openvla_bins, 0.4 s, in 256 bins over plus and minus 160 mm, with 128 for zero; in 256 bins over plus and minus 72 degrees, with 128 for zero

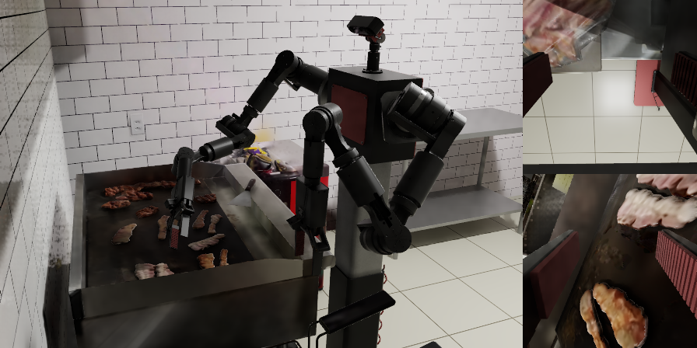R -246 196 1450, 4 74 -67, -55 58 60, 60. L 113 224 1198, -2 94 34, -35 -33 88, 86. Camera 756, 0 -94 -34

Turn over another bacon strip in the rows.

108 146 129 129 79 185 176 128 128 128 128 128 128 255
